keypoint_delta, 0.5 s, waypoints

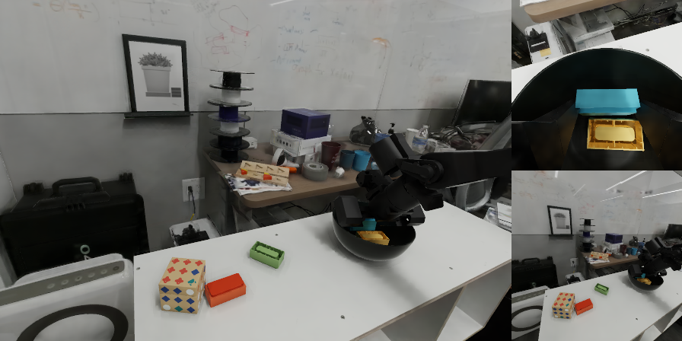R 276 329 494, -8 81 58, 99 1 12, 59. Camera 371, 3 40 92, 100 -7 0

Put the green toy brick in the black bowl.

R500502500485499499514500502
